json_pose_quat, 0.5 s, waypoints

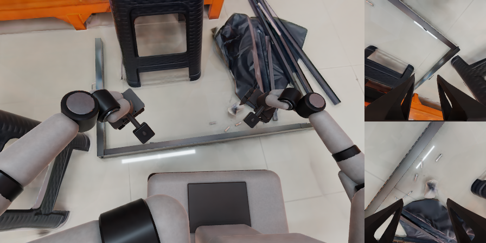R 425 -172 159, 6 21 -98, 66 72 20, 83. L 365 275 317, 12 3 -99, -63 77 -5, 44. Camera 148 147 929, 30 -6 -95, -5 -100 5
{"right": {"position": [0.425, -0.172, 0.159], "rotation": [0.011, -0.355, -0.928, -0.111], "gripper": 0.083}, "left": {"position": [0.365, 0.275, 0.317], "rotation": [0.065, -0.335, 0.940, -0.005], "gripper": 0.044}}

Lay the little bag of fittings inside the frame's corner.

{"right": {"position": [0.463, -0.162, 0.115], "rotation": [0.020, -0.462, -0.874, -0.151], "gripper": 0.081}, "left": {"position": [0.341, 0.352, 0.275], "rotation": [0.004, -0.525, 0.851, 0.000], "gripper": 0.020}}
